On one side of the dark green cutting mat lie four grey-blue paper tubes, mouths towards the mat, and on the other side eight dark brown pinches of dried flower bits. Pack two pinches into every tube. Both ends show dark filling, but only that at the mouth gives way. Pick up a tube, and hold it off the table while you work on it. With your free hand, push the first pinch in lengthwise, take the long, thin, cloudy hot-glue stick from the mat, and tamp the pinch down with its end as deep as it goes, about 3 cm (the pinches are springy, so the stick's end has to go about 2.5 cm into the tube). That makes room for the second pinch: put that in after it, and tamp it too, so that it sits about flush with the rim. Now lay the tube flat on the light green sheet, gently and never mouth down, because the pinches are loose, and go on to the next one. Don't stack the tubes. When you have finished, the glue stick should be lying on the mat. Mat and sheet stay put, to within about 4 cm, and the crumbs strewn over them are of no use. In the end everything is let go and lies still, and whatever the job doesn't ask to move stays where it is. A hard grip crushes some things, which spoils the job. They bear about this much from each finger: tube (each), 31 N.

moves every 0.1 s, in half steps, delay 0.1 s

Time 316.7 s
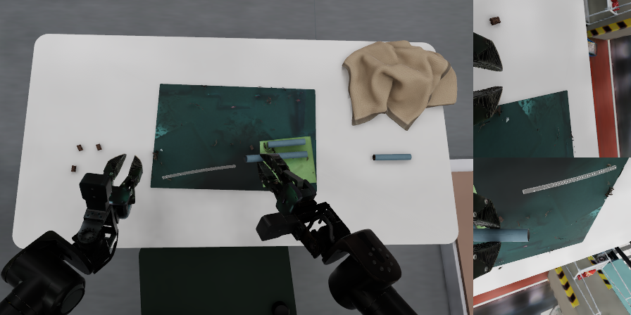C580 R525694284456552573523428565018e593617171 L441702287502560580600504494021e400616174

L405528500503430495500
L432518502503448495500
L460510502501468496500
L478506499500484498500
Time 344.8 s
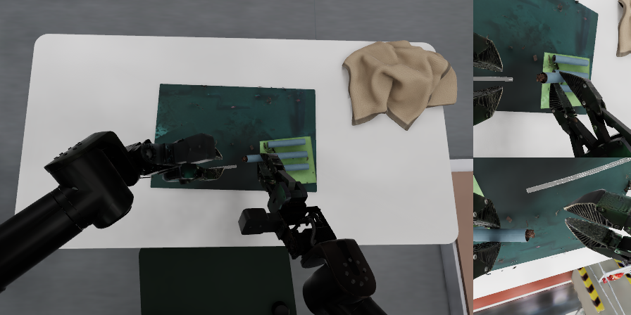C580 R526694284472560575523428566018e587621170 L500695279562578509513501401021e412605214

L455560497500498486500
L467542499499496492500
L490514503
L494506503
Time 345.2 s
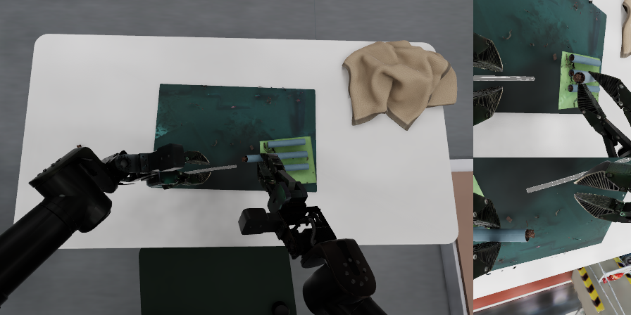C580 R526694284472560575523428566018e587621170 L493705278569571509514500401021e413609210

L501498504
L501498504
L499498504
L499498504
hold
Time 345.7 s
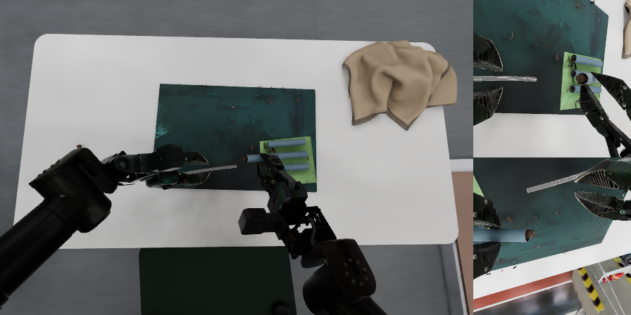C580 R526694284472560575523428566018e587621170 L493706278569571509514499401021e414609210

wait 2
L504506499
L508516501502502500500
L512526500
L514536498498502500500
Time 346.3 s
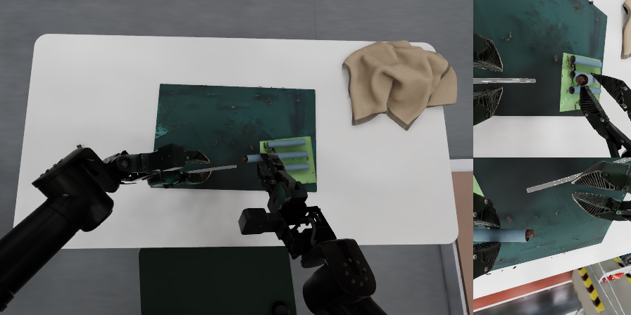C580 R526694284472560575523428566018e587621170 L494707279570571510514501401021e416610210

L509530495
L504520497
L498510498
L500504498
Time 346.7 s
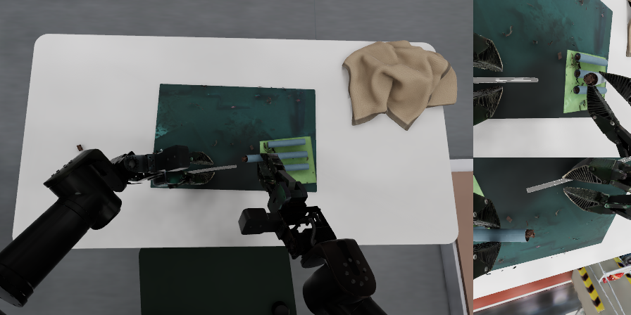C580 R526694284472560575523428566018e587621170 L496712279570571509513500401021e423612212

hold
hold
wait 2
L502500498500500500478
L502500498500500500478
